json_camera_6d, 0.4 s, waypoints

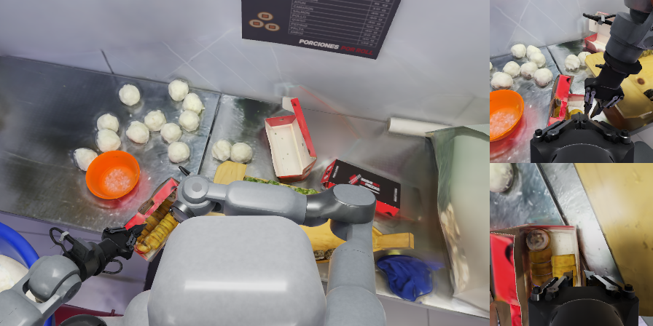R -191 175 1248, -28 32 91, 76 64 1, 19. L -261 164 1110, 45 -30 84, 82 52 -25, 0. Camera 1253, -1 -43 -90
{"right": {"position": [-0.191, 0.175, 1.248], "rotation": [0.582, -0.696, 0.420, 0.765, 0.645, 0.009], "gripper": 0.019}, "left": {"position": [-0.261, 0.164, 1.110], "rotation": [0.360, -0.801, -0.479, 0.817, 0.519, -0.253], "gripper": 0.000}}

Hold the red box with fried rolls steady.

{"right": {"position": [-0.192, 0.175, 1.250], "rotation": [0.582, -0.697, 0.419, 0.765, 0.644, 0.009], "gripper": 0.005}, "left": {"position": [-0.253, 0.168, 1.131], "rotation": [0.369, -0.796, -0.480, 0.806, 0.532, -0.261], "gripper": 0.000}}
